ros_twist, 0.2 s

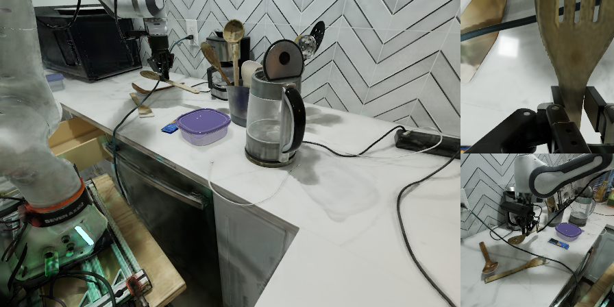R 330 -488 120, 1 2 -100, 36 -93 -2, 25. Camera -599 -59 403, 63 -53 -57, -66 -75 -2

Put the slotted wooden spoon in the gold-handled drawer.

twist: {linear: {x: 0.240, y: 0.178, z: 0.036}, angular: {x: 0.06, y: 0.19, z: 0.49}}
gripper: {position: 0.000}
